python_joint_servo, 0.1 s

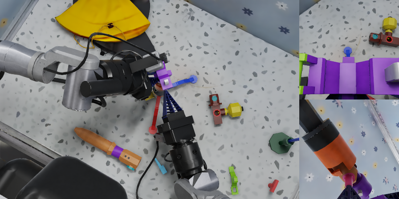R joints -49 -51 96 -93 99 56 -83, 413 -33 193, 67 74 2, -64 56 52, 0. L joints -66 55 -51 -123 51 67 49, 432 5 274, 52 -47 -71, -68 -74 -1, 14. Camera 191 -101 1317, 16 9 -98, 48 -87 0
right.servo_j([-0.852, -0.898, 1.681, -1.617, 1.724, 0.984, -1.449])
right.gripper.move(0.000)
left.servo_j([-1.156, 0.958, -0.896, -2.154, 0.892, 1.166, 0.847])
left.gripper.move(0.014)

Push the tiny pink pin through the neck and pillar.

right.servo_j([-0.859, -0.883, 1.677, -1.606, 1.716, 0.976, -1.451])
left.servo_j([-1.154, 0.959, -0.896, -2.155, 0.896, 1.166, 0.847])
left.gripper.move(0.000)
